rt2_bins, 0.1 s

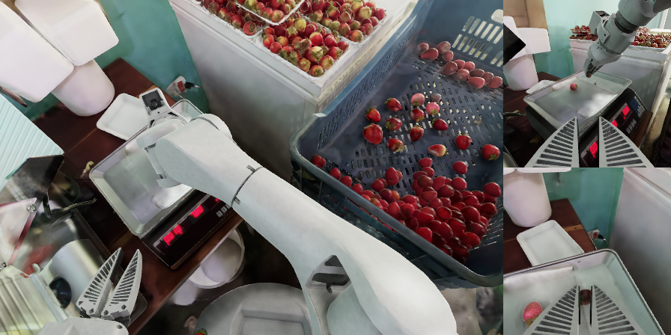R 659 259 159, 57 34 -74, 51 -86 0, 15. L 331 265 224, 91 1 -41, 0 -100 -3, 27. Camera 286 -23 767, 40 11 -91, 8 -99 -9

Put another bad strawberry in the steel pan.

0 128 129 124 128 128 128 221 128 128 128 128 128 128 195
